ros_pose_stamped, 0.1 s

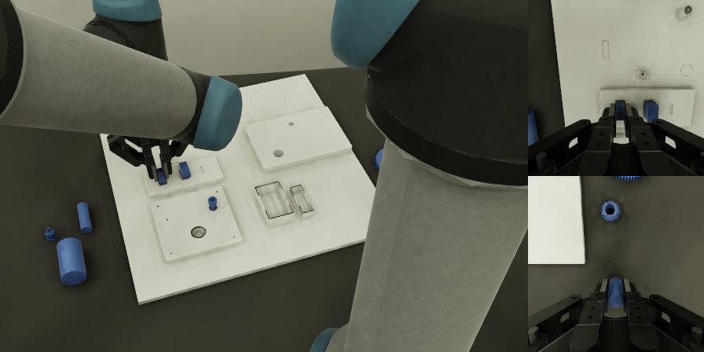R 369 -329 36, 0 0 -100, 15 -99 0, 15. L 541 48 41, 1 -1 -100, 15 -99 1, 9. Camera -126 4 716, 67 -12 -73, -17 -98 0
right_pose: {position: {x: 0.3694, y: -0.3289, z: 0.0362}, orientation: {x: -0.997, y: -0.074, z: 0.002, w: 0.000}}
right_gripper: {position: 0.0152}
left_pose: {position: {x: 0.5409, y: 0.0482, z: 0.0412}, orientation: {x: 0.997, y: 0.075, z: 0.003, w: 0.005}}
left_gripper: {position: 0.0089}

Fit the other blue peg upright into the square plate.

right_pose: {position: {x: 0.3694, y: -0.3287, z: 0.0361}, orientation: {x: -0.997, y: -0.074, z: 0.002, w: 0.000}}
right_gripper: {position: 0.0000}
left_pose: {position: {x: 0.5410, y: 0.0482, z: 0.0389}, orientation: {x: 0.997, y: 0.075, z: 0.002, w: 0.003}}
left_gripper: {position: 0.0002}
